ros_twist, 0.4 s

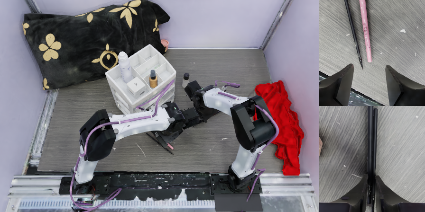R 299 -216 23, 25 -43 -87, -87 -50 0, 11. L 177 -34 75, 28 19 -94, 66 -75 5, 49. Camera -174 -10 966, 49 1 -87, -1 -100 -1

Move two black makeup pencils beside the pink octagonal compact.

right_twist: {linear: {x: 0.000, y: 0.000, z: -0.002}, angular: {x: -0.01, y: 0.01, z: 0.01}}
right_gripper: {position: 0.023}
left_twist: {linear: {x: 0.000, y: 0.005, z: -0.004}, angular: {x: 0.02, y: 0.01, z: -0.02}}
left_gripper: {position: 0.050}
